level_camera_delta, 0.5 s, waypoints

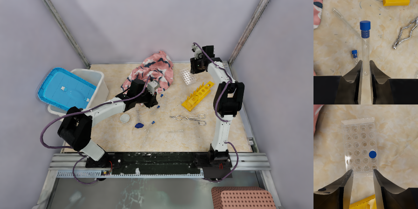R 231 744 675, -25 72 65, 95 3 32, 30. L -29 746 432, 71 58 40, 60 -19 -78, 10. Camera 859, -3 87 48, 100 3 0

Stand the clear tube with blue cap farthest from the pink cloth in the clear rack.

R441467418482495523514 L514464537515509478490
